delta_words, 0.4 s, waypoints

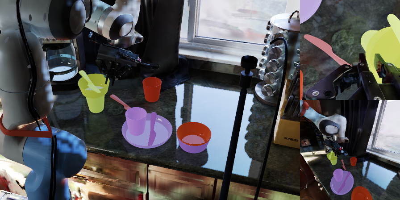R -151 747 1157, -25 97 1, -97 -25 5, 20. Camera 889, 0 59 81, 100 0 0

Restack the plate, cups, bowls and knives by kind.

R left 4 down 8 away 4 ccw 1 tipleft 1 open 1
